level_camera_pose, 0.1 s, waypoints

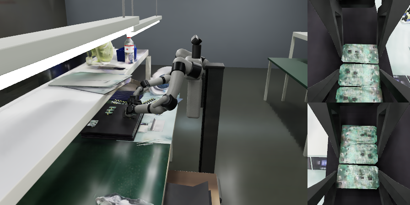R -153 776 1911, -10 73 -68, -99 0 14, 53. L -161 781 1868, 13 53 84, 99 -1 -15, 53. Camera 855, 0 34 94, 100 0 0
R462694728490573432401500514053 L460695717513553584599499485053

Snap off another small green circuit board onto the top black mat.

R462693729491580440401500515013 L460695717512553584599499486013
